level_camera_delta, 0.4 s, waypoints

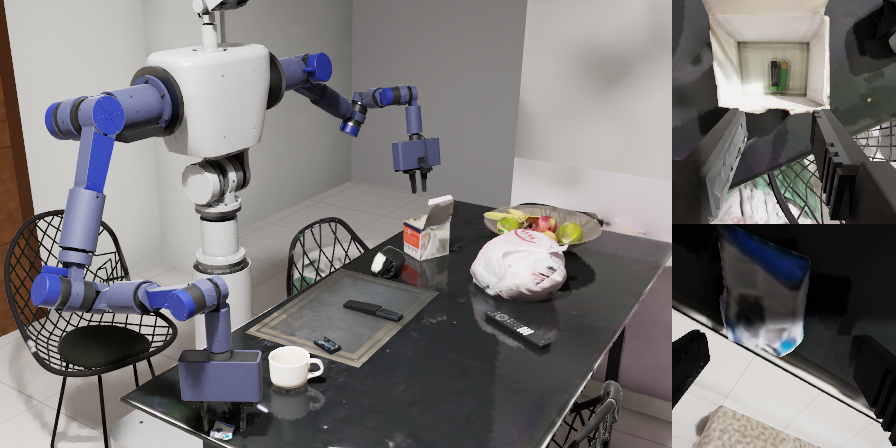R -214 858 1233, 1 100 0, 100 -1 -4, 63. L 252 687 2198, 9 98 -18, -87 -1 -50, 29. Camera 891, 0 34 94, 100 0 0

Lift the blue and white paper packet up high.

R491511508500502500501 L500500500500500500501
